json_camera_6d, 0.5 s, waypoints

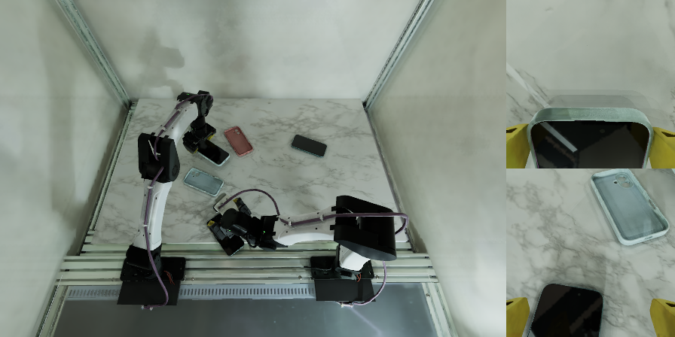R -104 154 807, -60 -16 78, 67 -63 39, 83. L -217 -101 997, -10 48 87, 61 -67 44, 75. Camera 851, 1 -50 -87
{"right": {"position": [-0.104, 0.154, 0.807], "rotation": [-0.434, -0.759, -0.485, 0.671, -0.632, 0.389], "gripper": 0.083}, "left": {"position": [-0.217, -0.101, 0.997], "rotation": [-0.789, -0.571, 0.227, 0.607, -0.665, 0.435], "gripper": 0.075}}

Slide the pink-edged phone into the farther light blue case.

{"right": {"position": [-0.059, 0.230, 0.770], "rotation": [-0.365, -0.807, -0.465, 0.793, -0.531, 0.299], "gripper": 0.093}, "left": {"position": [-0.219, -0.135, 0.997], "rotation": [-0.417, -0.848, 0.328, 0.906, -0.359, 0.225], "gripper": 0.064}}
